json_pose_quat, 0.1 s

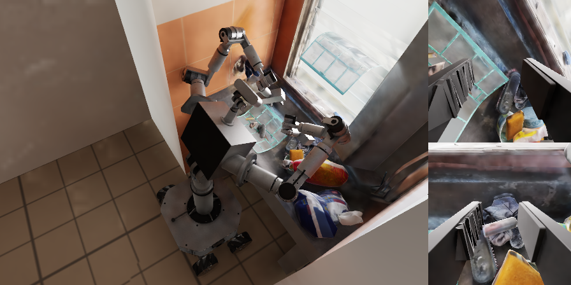R 460 -143 179, 77 0 -64, 0 -100 0, 39. L 394 100 249, 58 4 -81, 66 -61 45, 52. Camera -468 -623 1440, 28 47 -84, 86 -51 0
{"right": {"position": [0.460, -0.143, 0.179], "rotation": [0.001, -0.905, 0.000, -0.425], "gripper": 0.039}, "left": {"position": [0.394, 0.100, 0.249], "rotation": [0.120, 0.851, 0.427, 0.282], "gripper": 0.052}}

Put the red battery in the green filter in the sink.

{"right": {"position": [0.421, -0.098, 0.154], "rotation": [0.006, -0.927, -0.012, -0.374], "gripper": 0.036}, "left": {"position": [0.414, 0.080, 0.288], "rotation": [0.179, 0.830, 0.450, 0.279], "gripper": 0.051}}
